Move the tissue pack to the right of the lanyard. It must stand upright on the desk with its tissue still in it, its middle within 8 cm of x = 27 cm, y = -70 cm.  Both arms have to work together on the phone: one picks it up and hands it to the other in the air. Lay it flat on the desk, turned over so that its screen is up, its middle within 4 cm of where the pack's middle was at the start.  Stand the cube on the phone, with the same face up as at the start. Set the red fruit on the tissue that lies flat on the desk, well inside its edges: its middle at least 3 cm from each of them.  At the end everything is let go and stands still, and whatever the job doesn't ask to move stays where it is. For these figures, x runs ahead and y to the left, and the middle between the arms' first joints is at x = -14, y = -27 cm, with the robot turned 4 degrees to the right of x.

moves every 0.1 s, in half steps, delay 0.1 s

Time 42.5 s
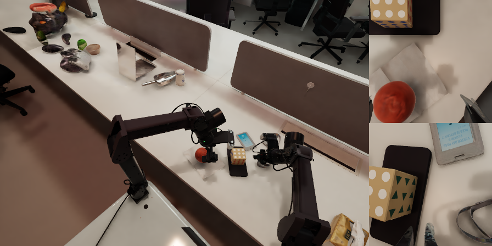C551 R580690360461581544592534519026 L528674354539592493493495400082

R523478469500500500540
R521478469499500501532
R513482473499500501533
R510486476499500501519
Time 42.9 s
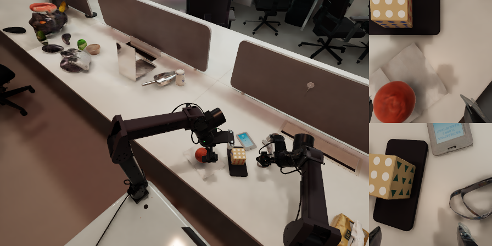C551 R585685356462581545592534518073 L528674354539592493493495400082

R506494486499498501508
R502500493
R499502496
R499504499
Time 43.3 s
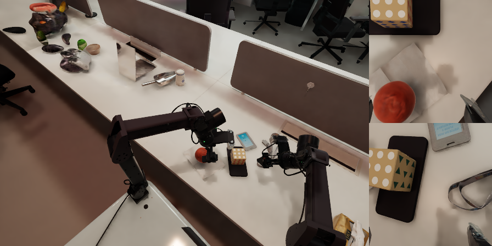C551 R586684353461581545592534519086 L528674354539592493493495400082

hold
hold
hold
hold
hold
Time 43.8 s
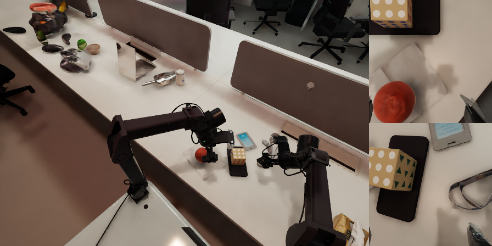C551 R585684353461581545592534519086 L528674354539592493493495400082

hold
hold
hold
hold
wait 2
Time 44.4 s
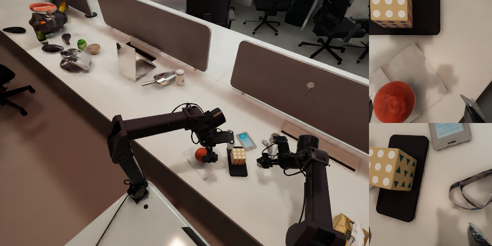C551 R585684353461581544592534519086 L528674354539592493493495400082

hold
hold
hold
hold
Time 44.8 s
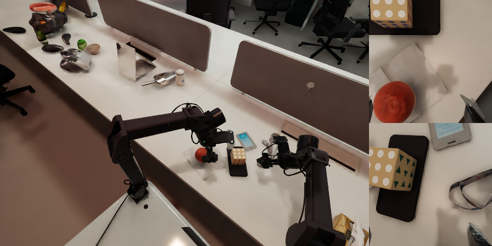C551 R585684353461581544592534519086 L528674354539592493493495400082

hold
hold
hold
hold
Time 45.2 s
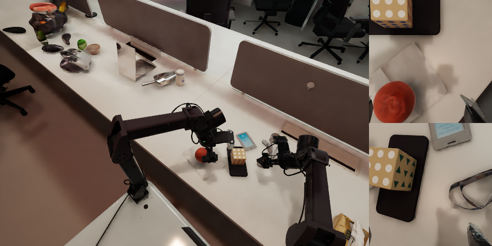C551 R585684353461581544592534519086 L528674354539592493493495400082

done
